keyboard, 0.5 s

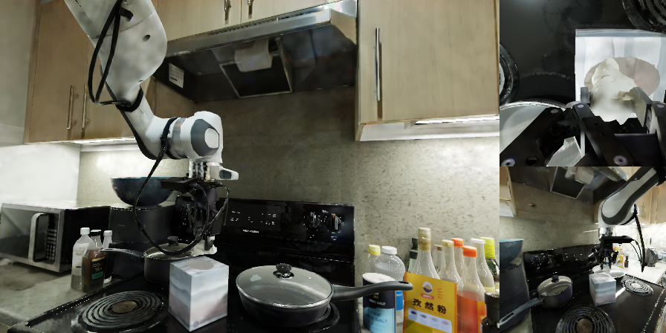R -119 161 654, 0 100 2, -67 -1 74, 46. Camera 351, 0 -7 100, 100 -2 0

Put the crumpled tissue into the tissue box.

> a1 r2 w14 x41
